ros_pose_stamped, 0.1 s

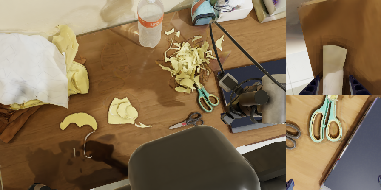R 191 -320 143, 19 9 -98, 42 -91 0, 102. L 114 449 12, 14 46 -87, 96 -29 0, 38. Camera 141 19 1183, 17 -6 -98, -33 -94 0
right_pose: {position: {x: 0.1915, y: -0.3202, z: 0.1432}, orientation: {x: -0.971, y: -0.213, z: -0.102, w: 0.022}}
right_gripper: {position: 0.1019}
left_pose: {position: {x: 0.1137, y: 0.4494, z: 0.0121}, orientation: {x: -0.779, y: -0.575, z: -0.202, w: 0.148}}
left_gripper: {position: 0.0379}

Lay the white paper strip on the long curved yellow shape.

right_pose: {position: {x: 0.1916, y: -0.3202, z: 0.1432}, orientation: {x: -0.971, y: -0.214, z: -0.103, w: 0.022}}
right_gripper: {position: 0.1030}
left_pose: {position: {x: 0.1136, y: 0.4492, z: 0.0116}, orientation: {x: -0.779, y: -0.575, z: -0.202, w: 0.148}}
left_gripper: {position: 0.0368}
